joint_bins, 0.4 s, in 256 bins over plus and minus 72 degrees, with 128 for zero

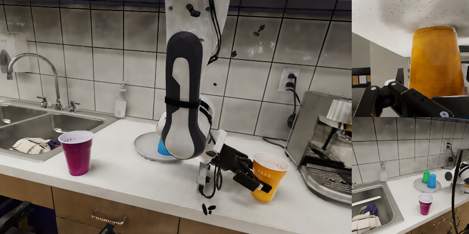R joints -42 41 13 -119 -115 113 154, 452 -463 184, 0 -93 -36, 100 0 0, 87. Camera -15 -265 476, 94 16 -29, 20 -98 9

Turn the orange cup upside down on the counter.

128 128 128 128 128 128 128 223
